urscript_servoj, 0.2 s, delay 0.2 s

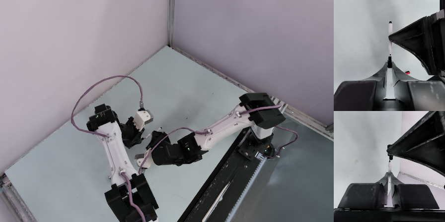R joints 59 115 72 -1 47 -47, 353 9 115, 88 3 -47, 47 -13 87, 8. L joints -22 132 124 -82 39 81, 382 67 124, -23 -58 -78, -96 25 10, 12. Camera 110 202 834, 33 -38 -86, -76 -65 0
servoj([1.0285, 2.0049, 1.2527, -0.0254, 0.8233, -0.8135]) # right
rq_move(234) # right
servoj([-0.3833, 2.3101, 2.1588, -1.4392, 0.6801, 1.4179]) # left
rq_move(223) # left

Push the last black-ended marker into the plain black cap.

rq_move(255) # right
servoj([-0.3835, 2.3070, 2.1436, -1.4358, 0.6805, 1.4192]) # left
rq_move(255) # left
